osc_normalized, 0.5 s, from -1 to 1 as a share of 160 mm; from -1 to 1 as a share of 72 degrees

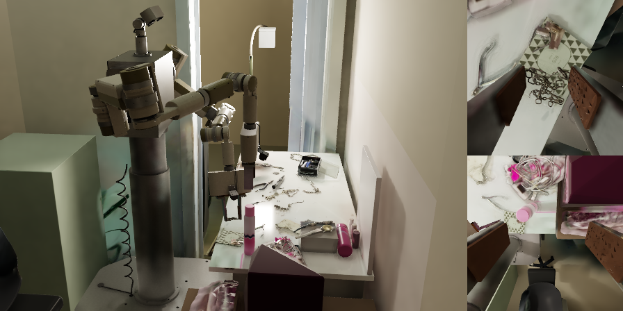R 423 -359 293, 1 0 -100, 0 -100 0, 83. L 351 -184 72, 11 -28 -95, -93 -36 0, 45. Camera 523 -1775 890, -10 93 -34, 99 11 0

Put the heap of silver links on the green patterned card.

[0.000, 0.000, 0.000, 0.000, 0.000, 0.000, -0.99, -0.060, -0.047, -0.262, -0.004, -0.003, -0.007, 0.00]
